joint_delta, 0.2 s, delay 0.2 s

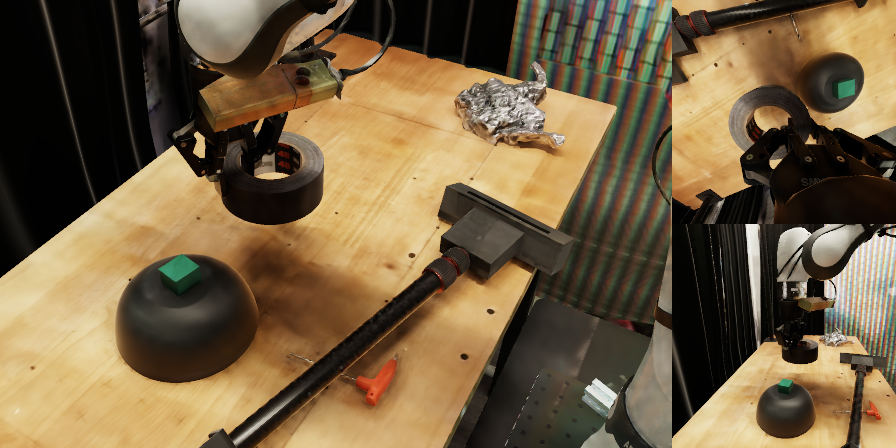R joints 28 -1 -23 -128 1 129 27, 529 42 141, 2 2 -100, 40 92 3, 27. Camera 77 490 639, 42 -61 -67, -83 -56 0

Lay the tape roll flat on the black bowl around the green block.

R551540563611497417700473
